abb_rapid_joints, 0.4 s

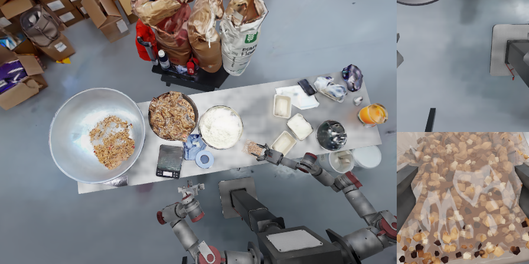R joints 141 -80 -124 -69 41 61 0, 487 -15 94, 44 54 -71, 73 -68 -6, 61. L joints 35 48 -66 -113 -80 130 -68, 319 461 230, 0 -2 -100, -1 -100 2, 82. Camera 503 392 1463, 12 -2 -99, -15 -99 0
T_ROB_R: MoveAbsJ [141.1,-80.2,-124.5,-68.9,41.3,61.3,-0.3], vmax, fine, tool0;
T_ROB_R: g_MoveTo 60.6;
T_ROB_L: MoveAbsJ [35.4,47.8,-66.0,-113.2,-79.6,129.8,-67.8], vmax, fine, tool0;
T_ROB_L: g_MoveTo 82.4;

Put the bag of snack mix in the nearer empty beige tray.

T_ROB_R: MoveAbsJ [133.5,-84.8,-119.7,-83.7,12.8,75.7,29.9], vmax, fine, tool0;
T_ROB_R: g_MoveTo 19.5;
